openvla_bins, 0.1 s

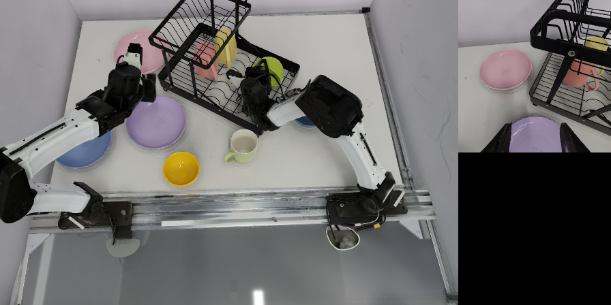R 111 -289 1092, 25 -86 44, 25 50 83, 5. L -239 -216 959, 11 -58 81, 99 11 -5, 50. Camera 1009, -2 -40 -92

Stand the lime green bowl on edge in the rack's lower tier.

128 128 128 127 129 129 80 128 128 128 128 128 128 134
